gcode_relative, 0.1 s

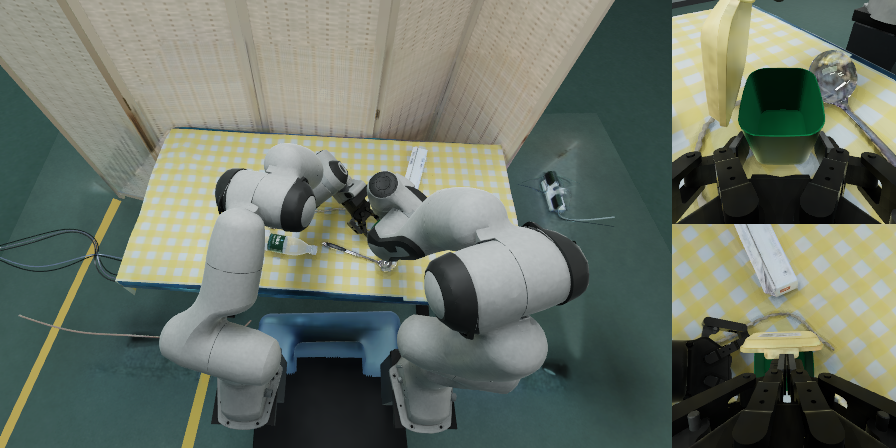R 444 -165 152, 27 -22 -94, -65 -76 -1, 1. L 466 -134 31, -53 -64 -56, -77 63 0, 60. Camera -139 26 1145, 49 -1 -87, 1 -100 3

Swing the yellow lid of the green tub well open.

T1 G91 G1 X2.1 Y-1.7 Z0.6 A0.4 B0.3 C0.0 S0.0
T2 G91 G1 X0.0 Y0.0 Z0.0 A0.0 B0.0 C0.0 S19.5
